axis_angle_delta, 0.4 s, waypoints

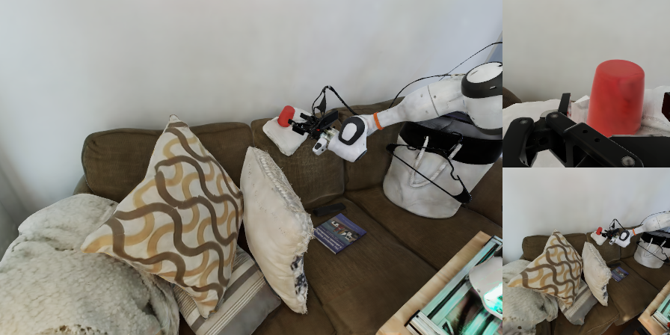R 865 -24 446, 96 23 15, 22 -97 9, 88. Camera 63 743 873, 69 -47 -55, -52 -85 7

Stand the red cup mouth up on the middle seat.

position: 5.9 0.3 -0.9; rotation: 1.00 0.06 -0.08 1.1
